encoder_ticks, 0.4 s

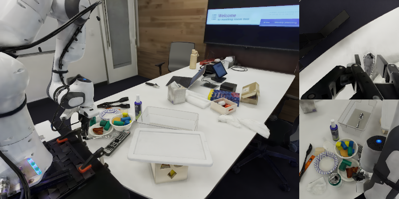R joints 18 46 17 -146 26 187 44, 288 225 32, -13 12 -98, 66 75 0, 33. Camera 0 -570 635, 65 62 -44, 69 -73 -1
2249,2566,2237,388,2342,4176,2554,33

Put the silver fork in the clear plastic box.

2251,2609,2235,419,2338,4189,2555,32
